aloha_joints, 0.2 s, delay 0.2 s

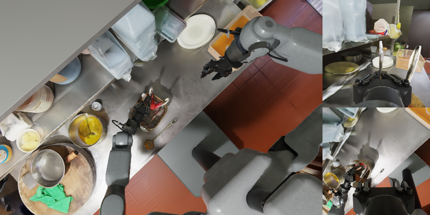R joints 96 39 -114 96 -130 -14 80, 419 -206 451, 4 35 -93, -72 -64 -27, 54. L joints 145 52 -70 -84 -96 -30 27, 558 5 210, 32 -92 -22, -93 -35 8, 7. Camera 410 66 1319, 5 -5 -100, -67 -74 0
[2.526, 0.906, -1.225, -1.458, -1.670, -0.532, 0.472, 0.08, 1.675, 0.686, -1.988, 1.675, -2.275, -0.252, 1.394, 0.60]

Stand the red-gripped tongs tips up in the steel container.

[2.531, 0.905, -1.231, -1.453, -1.675, -0.531, 0.479, 0.33, 1.675, 0.686, -1.988, 1.675, -2.275, -0.252, 1.394, 0.61]
